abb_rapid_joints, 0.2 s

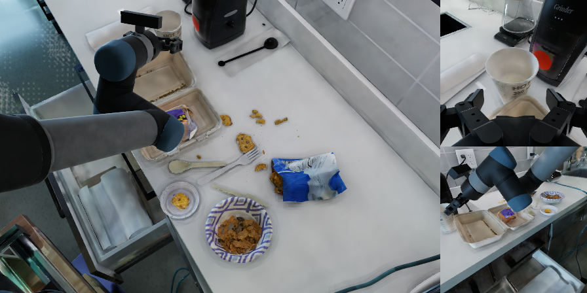R joints -174 -61 109 -191 -72 -13, 690 278 115, 73 38 -57, 46 -89 0, 85. Camera 265 -299 815, 35 30 -89, 65 -76 0
MoveAbsJ [-174.3,-61.4,109.2,-190.8,-72.4,-12.9], vmax, fine, tool0;
g_MoveTo 84.8;

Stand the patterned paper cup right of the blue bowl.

MoveAbsJ [-172.8,-55.1,102.8,-190.9,-73.7,-11.9], vmax, fine, tool0;
g_MoveTo 85.0;
